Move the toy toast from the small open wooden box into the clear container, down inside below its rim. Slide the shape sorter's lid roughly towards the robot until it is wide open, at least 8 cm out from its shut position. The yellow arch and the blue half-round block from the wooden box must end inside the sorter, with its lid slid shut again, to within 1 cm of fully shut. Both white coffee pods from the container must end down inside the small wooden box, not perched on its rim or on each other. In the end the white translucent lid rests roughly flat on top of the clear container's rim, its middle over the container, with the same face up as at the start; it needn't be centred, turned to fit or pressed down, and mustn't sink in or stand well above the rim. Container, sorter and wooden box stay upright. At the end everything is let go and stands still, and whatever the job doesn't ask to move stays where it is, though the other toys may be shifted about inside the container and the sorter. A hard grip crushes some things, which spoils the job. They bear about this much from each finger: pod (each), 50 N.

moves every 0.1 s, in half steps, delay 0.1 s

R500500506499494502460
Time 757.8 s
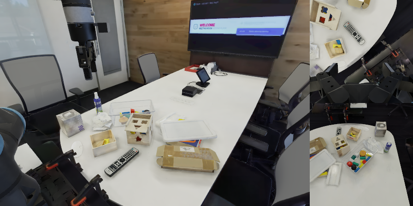C528 R440540380500600501517501402085

R501500511499490502460
R501518530500472506460
R503536545499456510490
R504570570501432517460
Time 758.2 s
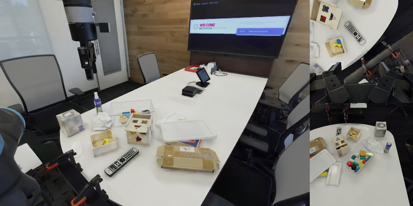C528 R440540381499600501522501402065

R506598592502412521471
R506628612506392527483
R505652627509376532483
R503670635514370536493
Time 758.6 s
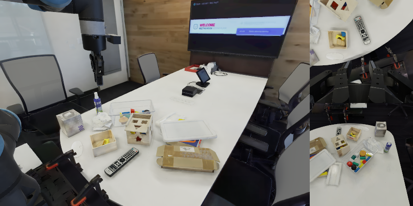C528 R442550391491600500553505415032

R499684635516368536500
R490694629521376536500
R485702619524384532500
R473710603522398530500
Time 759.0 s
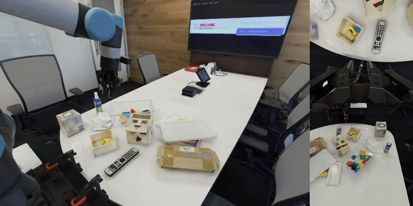C528 R442571407477597497587519454028

R464716590523410526500
R451722571520426523500
R441724555517440520500
R432724538514454517500
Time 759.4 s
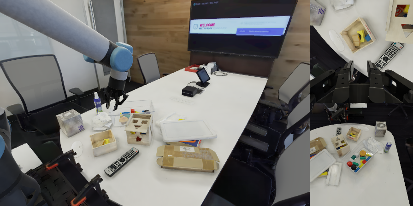C528 R439596419468595496595532493028

R426722523510464514500
R430698510508476509500
R432674502505484506500
R445634496501490504500
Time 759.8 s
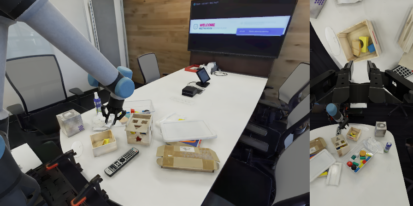C528 R432621424464593495593536510028

R456600493501494502500
R467568492
R475546492
R483528493
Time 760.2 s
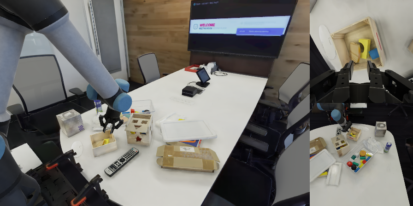C528 R427634424463593495592537513028

R487518494
R489510495
R491508495
R491506495
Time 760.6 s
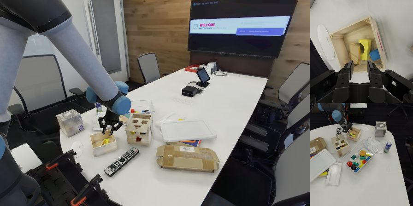C528 R426636423464593496592537514028

R491504495
R493504496
R495502496
R497502497
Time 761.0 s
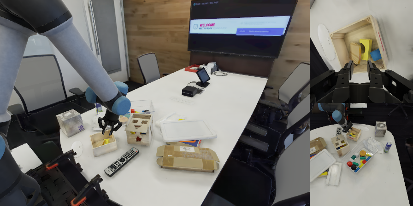C528 R425637423463593495592537514028

hold
hold
hold
hold
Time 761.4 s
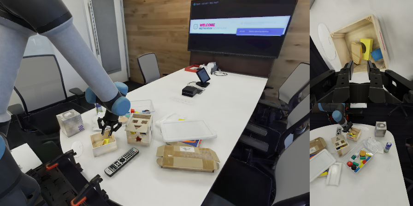C528 R425637423463593495592538514028

hold
R496514501500502500500
R489528501
R477554501500504500500
R466574500500506500500
R466574500
R469570499
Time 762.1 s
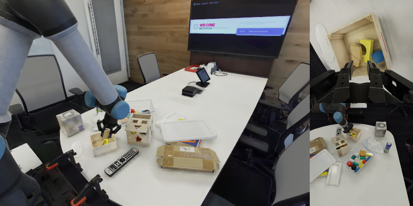C528 R423642423463593495592538512028

R477552499
R484538499
R482522499
R477512499
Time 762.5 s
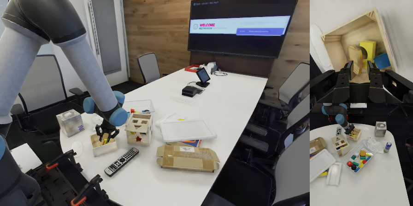C528 R420649423463593496592538511028

R467506498
R461502499
R459502498
R459504498
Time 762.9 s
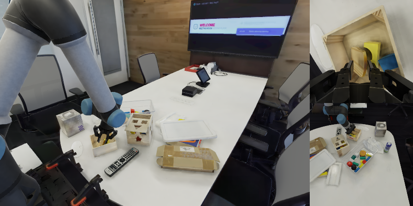C528 R416651422463593496592538511028

R468504501
R477506501
R485504502
R491504502
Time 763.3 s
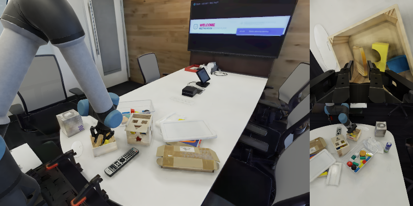C528 R412651422463593496592538511028

R494502500
hold
hold
hold
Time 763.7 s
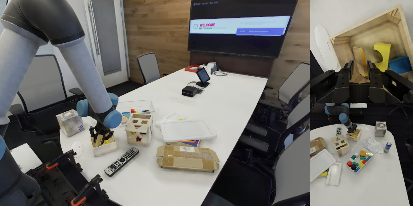C528 R411651422463593496592538511028

hold
R502498501500500500472
R504494501500500500472
R504492501500500500472
R506488502
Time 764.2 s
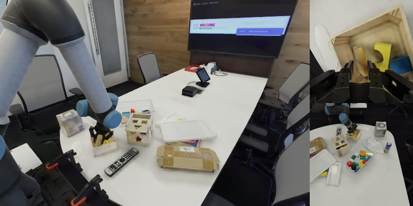C528 R411651422463593496592538511022

R508486502500500500484
R508486502500500500489
R508490502500500500490
R510492503500500500492
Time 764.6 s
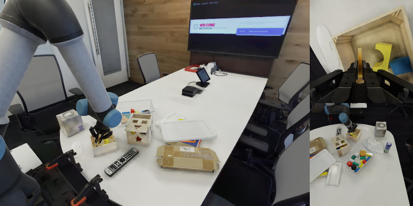C528 R411650422462592496592538511008

R510494503501500498492
R509494505501500498492
R507494504
R507494504
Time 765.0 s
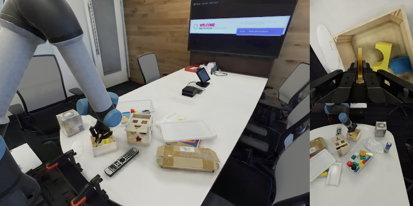C528 R411650422462592495592538511008

R505496504
R504498501
hold
hold
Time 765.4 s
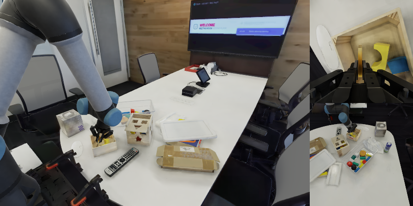C528 R412649423463593496592538511008

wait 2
R498488499
R499474502
R505436516
R512402531
R527376571499498502492
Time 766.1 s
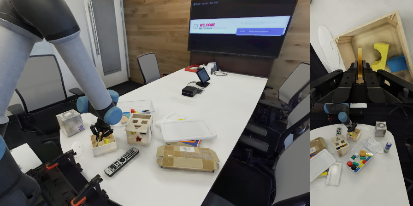C528 R413646423463593496592537511008

R541360606
R556368645499498504492
R567380673
R575402692499496504492
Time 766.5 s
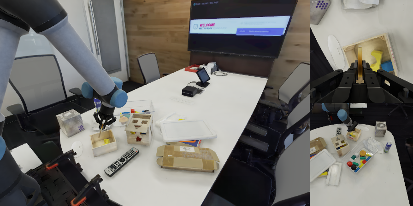C528 R418631434462592495592538511008

R580420706498496506492
R582442713498496506492
R580458719498496506492
R572480716498496506492
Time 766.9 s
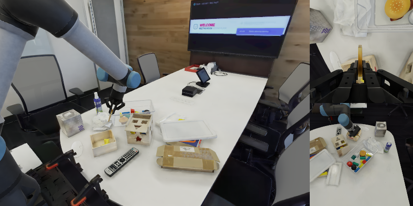C528 R428620458461592495591540512008

R565500712498496506492
R542530678498496506492
R521554644
R502564597
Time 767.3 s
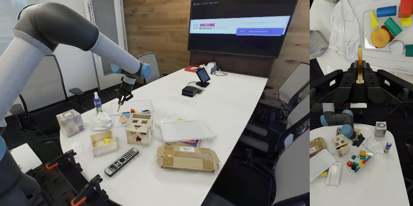C528 R436619483459591494590541514008

R488566559
R484554533
R483542516
R487528509
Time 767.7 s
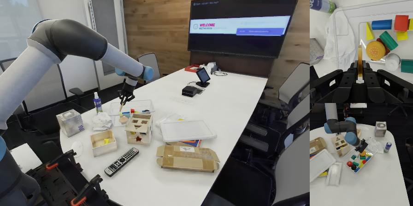C528 R437626492458591493590542514008

R491518503
R493512502
R494510500
R494508500
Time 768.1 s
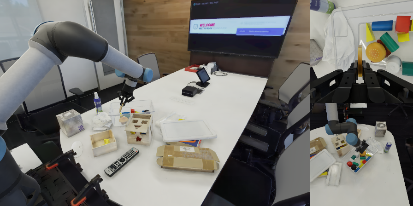C528 R436627493458591493589542514008

R496508501
R496506501
R498504499
hold
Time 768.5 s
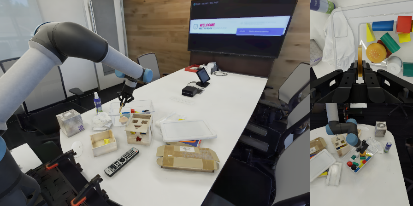C528 R435628493458590493589543514008

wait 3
R496510501
R490520499
R475548499
R462574495
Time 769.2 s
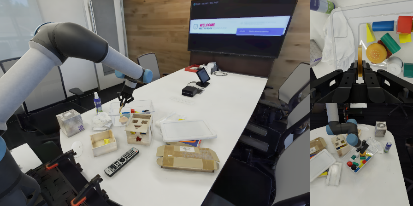C528 R435629493458590493589543514008

R454592494
R450602491
R454592492
R461578492
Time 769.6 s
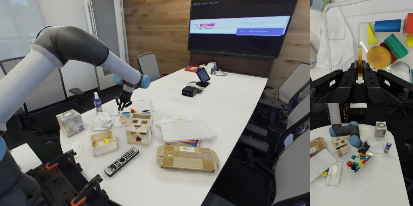C528 R430639493458591493589542514008

R471560493
R477544493
R485532493
R489522495
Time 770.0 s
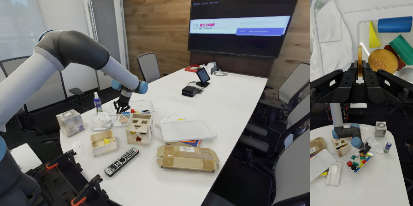C528 R426646493458591493589542514008

R493514496
R495510496
R495506496
R497504497
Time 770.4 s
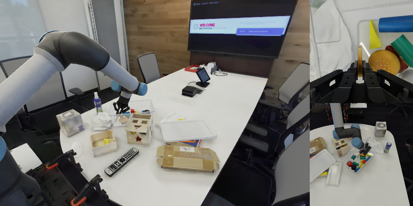C528 R426648492458591493589542514008

R497502497
hold
hold
hold
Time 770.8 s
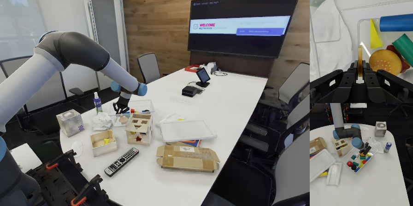C528 R425649492458590493589543514008

hold
hold
R502498501502500501530
R502498501502500501530
R502496501502500501531
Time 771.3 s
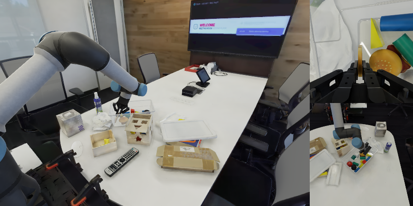C528 R425649492458590493589543514008

R504496501501500498531
R510482503501500498522
R516470503501500498506
R541434496499502496500
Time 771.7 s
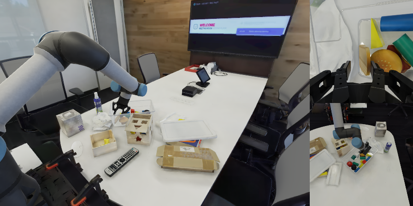C528 R425649492458590493589543514038

R564404488500504492500
R599376463499512483500
R629360439497518474500
R652366406498524464500
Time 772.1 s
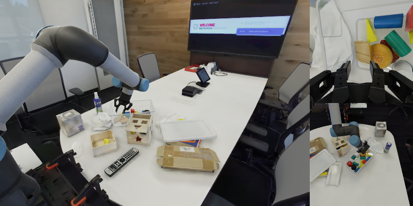C528 R432639490461592494591540513038

R666378381496530457500
R673396363498534451500
R674412352499538448500
R660432360502536451500
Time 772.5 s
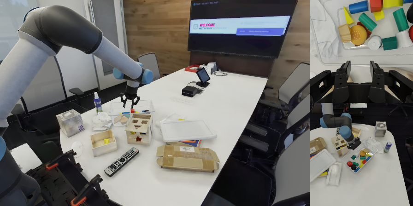C528 R451624478476597496597524502038

R643446372503534455500
R611466398502526465500
R585482421502520473500
R556494448501514484500
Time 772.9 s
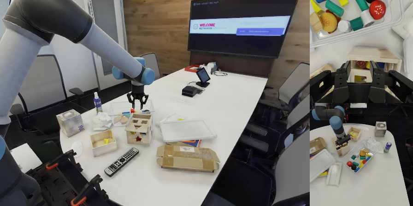C528 R468618462494600500599506488038

R535502469501508490500
R520504483500504494500
R509504490
R506502495
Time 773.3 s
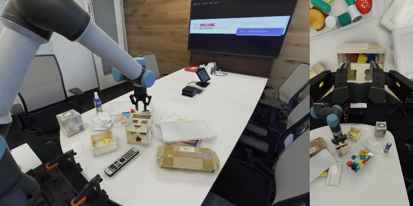C528 R473618458499600500599501484038

hold
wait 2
R500512500
R499524502
R499548502
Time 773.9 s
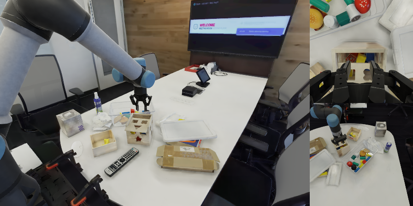C528 R474618457500600500599500484038

R497568503
R497574503
R495572503
R496560501
